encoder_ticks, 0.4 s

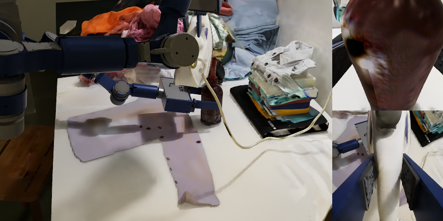R joints -9 91 65 -65 44 114 -8, 531 -89 393, 28 31 -91, 73 -68 -1, 26. L joints 35 96 10 -35 46 33 -130, 682 27 86, 93 -32 -20, -33 -95 0, 86. Camera -62 -1105 842, 39 77 -51, 89 -45 0
1941,3084,2790,1306,2548,3345,1957,26,2445,3137,2162,1655,2574,2429,567,86

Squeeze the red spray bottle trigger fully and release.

1941,3084,2790,1306,2548,3345,1957,0,2476,3021,2073,1346,2467,2550,821,86
